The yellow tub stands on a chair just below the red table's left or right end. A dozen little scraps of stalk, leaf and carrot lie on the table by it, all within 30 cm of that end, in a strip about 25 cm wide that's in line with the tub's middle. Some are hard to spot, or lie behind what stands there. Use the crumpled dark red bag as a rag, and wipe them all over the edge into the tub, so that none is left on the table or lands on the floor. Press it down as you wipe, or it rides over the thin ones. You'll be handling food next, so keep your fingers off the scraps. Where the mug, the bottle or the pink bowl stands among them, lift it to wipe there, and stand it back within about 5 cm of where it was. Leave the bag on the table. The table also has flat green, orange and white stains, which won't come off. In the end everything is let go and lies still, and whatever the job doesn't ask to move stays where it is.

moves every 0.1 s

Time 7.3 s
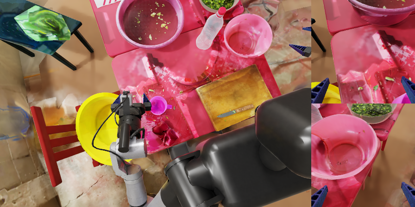C583 R664710355438557554565499576104e694629263 L474711289498557582600499503103e491685171

R490501496505496499500
R480501492509491498500
R461502485516484497488
R449502481523479495488
R441503477525476495485
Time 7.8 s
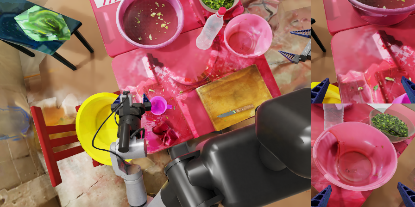C583 R648712348428548551541471586091e695638256 L474711289498557582600499503103e491685171

R440503477526475495490
R440503477526476496486
R440503476526476496490
R439503476526475495486
R440502476525475495490
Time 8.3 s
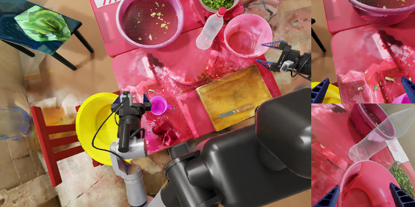C583 R618714337413536534498428570070e693655252 L474711289498557582600499503103e491685171

R440502476525475495486
R441503476526475495490
R440503475526475495486
R441503475526475495490
R441503475526475495491
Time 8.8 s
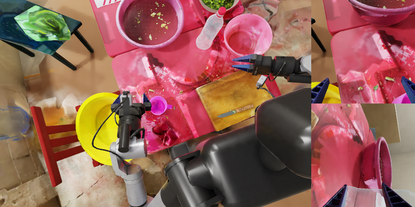C583 R588717324407536508466408520049e687668261 L474711289498557582600499503103e491685171

R441504475526475495495
R441503475526475495500
R441502476526475494500
R441502475526475494500
R441502474526475495500
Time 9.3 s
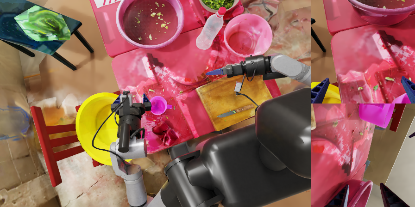C583 R557720312414549487460419458046e674675280 L474711289498557582600499503103e491685171

R442503474526474495500
R442503474526474495500
R443504476526475494500
R443505476526475494500
R443504477527475494500
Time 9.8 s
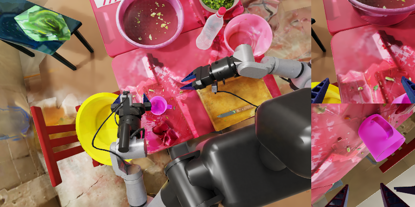C583 R527722299429567478484455412046e647678299 L474711289498557582600499503103e491685171

R444505477527475494500
R445505478526476494500
R447506479525477494500
R461504485519482495500
R473504491513488496500
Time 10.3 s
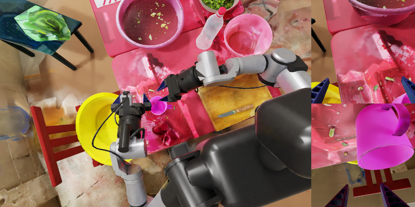C583 R503724288442580483518492402046e614673306 L474711289498557582600499503103e491685171

R488504499507495498500
R496501500
R501501503
R501501502
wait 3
R500511501
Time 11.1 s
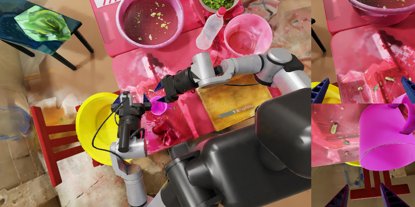C583 R500725288444582486522498403046e609672306 L474711289498557582600499503103e491685171

R500520501
R501526500
R500526499
R500525499
R500523499
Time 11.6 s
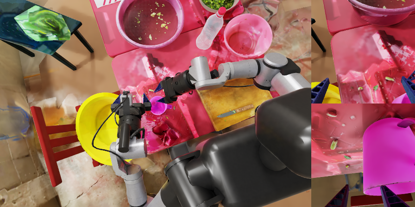C583 R500737289445582486522498403046e609676303 L474711289498557582600499503103e491685171

R500513499500501499460
R500505499500501499460e499498501
R499500498500500500470
R500499499500499500489
hold
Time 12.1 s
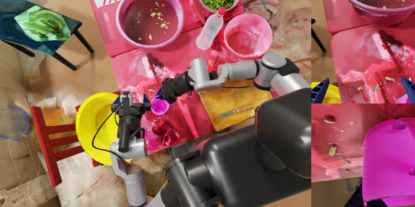C583 R500740288445582486522498403006e609676303 L474711289498557582600499503103e491685171

hold
hold
hold
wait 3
R501488501 L500505492495497498500
R501475501 L500510483489494495500
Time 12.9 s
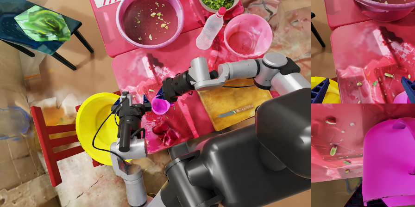C583 R501737289446583486522498402006e611675304 L474713287497562578600496507103e490684172

R513471509500502501496 L499513473482490493500
R528476518500503501496 L498517465477487491500
R542487527500504501496 L504518463475487490500
R547491528499504501496 L509519463474486489500
R551494530499504500496 L520520466474486489500
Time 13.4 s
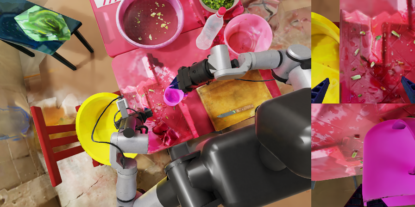C583 R517729300445583489516498401006e627670309 L475722269496588547593487534103e479680178

R549493531500504501496 L527521467474486489500
R550494531500504501496 L538521470475487489500e471486533
R550494531500505501496 L545521473475488490500e474488536
R550494532500505501496 L547520473475489490500
R550495531500505500495 L548518476477489490500
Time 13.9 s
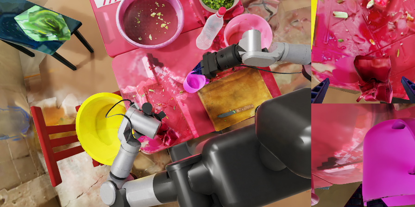C583 R547726319444582494508498400006e654663306 L498734252510599498576494564103e468678197

R549495532500505500496 L538514483483492492500e494500526
R548495531500505501496 L526510487487495495500
R539497527500505500496 L512505494494497498500
R529498520500504500496 L505502498e491488504
R513499509 Le489485502
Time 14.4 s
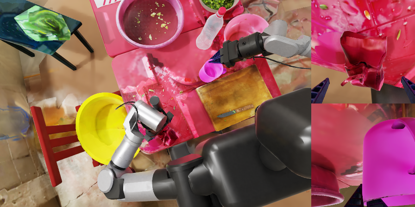C583 R566724331443582498502498400006e667656301 L507738247517597484571499570103e466677204

R505501504
hold
hold
hold
hold
L504512497502498502500
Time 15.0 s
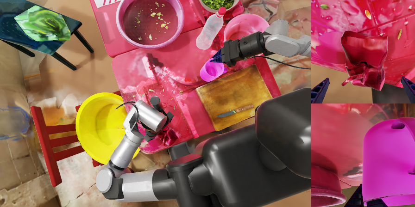C583 R567724332443582498501498400006e668656301 L507739247516598485571499571103e465676204

L509523494504497504500
L513526489502498503500e500498492
L512524491502498502500e497494496
L507522491502499503500
L508521490501499502500
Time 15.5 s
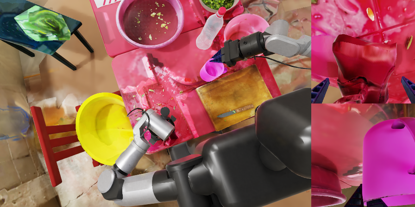C583 R567724332443582498501498400006e668656301 L511751244511599492568499574103e466676200

L507513494500499500460
L503504497499499499460e499498501
L500501499500500500460e497496502
L498501499500500501460
L499501499500500500460
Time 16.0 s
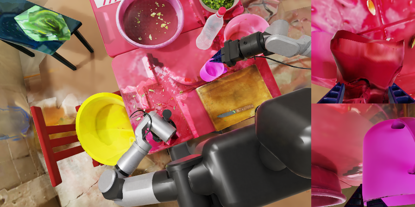C583 R567724332443582498501498400006e668656301 L513753243511599492567499574057e466677199

L499501500500500500460
L500501500500500500460
L500500500500500500460
L499500499
hold
hold
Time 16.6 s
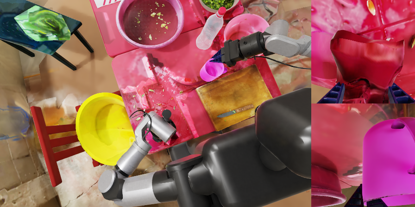C583 R567724332443582498501498400006e668656301 L513753243511599492567498574057e466677200

hold
L497491509
L494481518
L497482538501504501490
L503488548502509501490e498502555
L509494557503512501490e502500564
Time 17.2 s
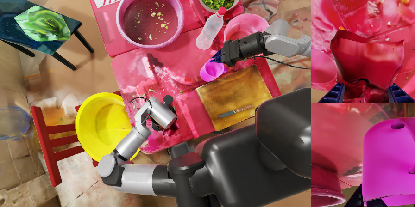C583 R567724332443582498501498400006e668656301 L513747258510599491573499568057e466677216

L509498560502514502490
L512499561502515501490
L512499561502514501490
L511499561501513501490e520486558
L510499561502513501490e521480556
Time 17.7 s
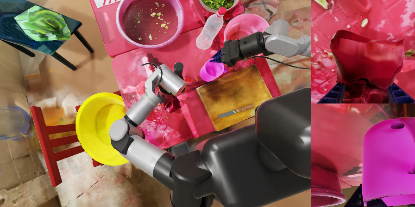C583 R567724332443582498501498400006e668656301 L519746290506600493589498546057e475677246

L507500556502513502490
L510502549501512502490
L507509533501507501490
L504516518
L502521506e507500506
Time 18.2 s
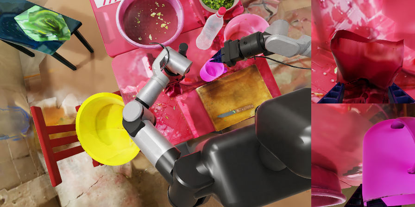C583 R567724332443582498501498400006e668656301 L522751308503600494594499533057e486673260

L504521502e506501504
L501512500
L501506499
L501505499
L501505498
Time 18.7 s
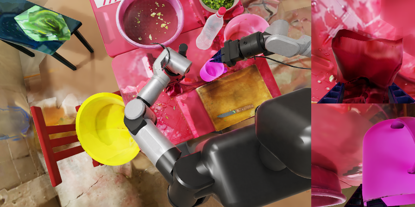C583 R567724332443582498501498400006e668656301 L523754309503600494594499533057e486673261

L501504498
L501504498
L501505498
L501505498
L492503495
L482502492
L464502485
L452503480
L449503479
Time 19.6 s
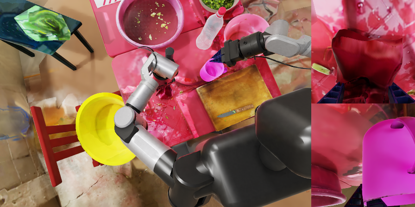C583 R567724332443582498501498400006e668656301 L508754304504600495594498533057e477671253

L451503479
L450504478
L450504478
L450504478499496501490
L450504477499491501490
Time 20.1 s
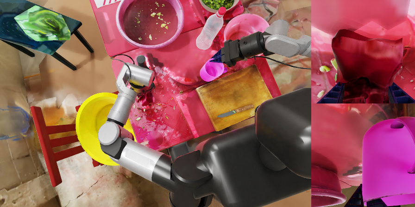C583 R567724332443582498501498400006e668656301 L483754295504600496593498536057e466666240

L450504473498483501490
L451504470498476500490
L453504466499482500490e488497467
L454504462498490501490e490496467
L468497470498495500490
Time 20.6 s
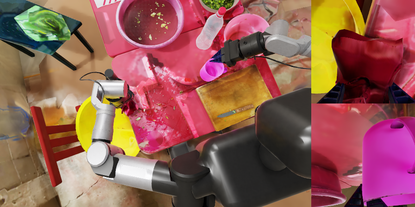C583 R567724332443582498501498400006e668656301 L461754283505600497581498559057e459663227

L479490479
L499482498
L512477510
L537486516501505500490
L553495516501507500490
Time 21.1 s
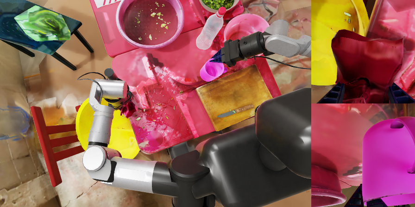C583 R567724332443582498501498400006e668656301 L464747281504600495581500559057e458660226

L565500515500509498490
L561499515500509499490
L561499515501509500490
L561499514501509500490e518520526
L562499514500509499490e521519529
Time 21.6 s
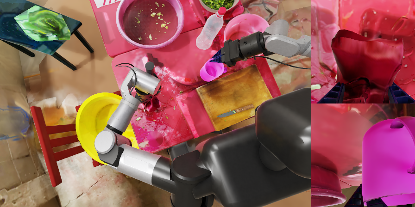C583 R567724332443582498501498400006e668656301 L495747288504600494588500547057e465668237

L561499514500508499490
L560499514501508500490
L560499514501509500490
L556498513500508500490
L551499512500507500490e529498533
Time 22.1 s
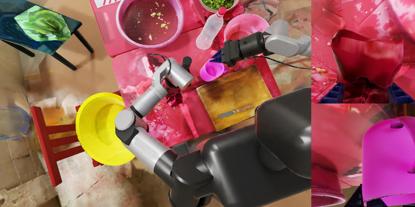C583 R567724332443582498501498400006e668656301 L526747295503600494594499535057e480675253

L537508510500504500490e522497524
L525517509
L511519504
L504516501
L490509496
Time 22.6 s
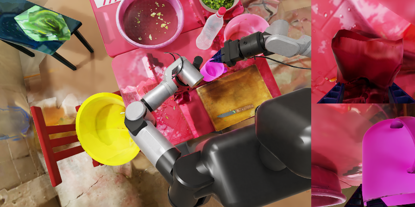C583 R567724332443582498501498400006e668656301 L534754298503600494594499533057e486675258

L482503492
L465502486e473491483
L455503482e467489476
L451503480
L453503479
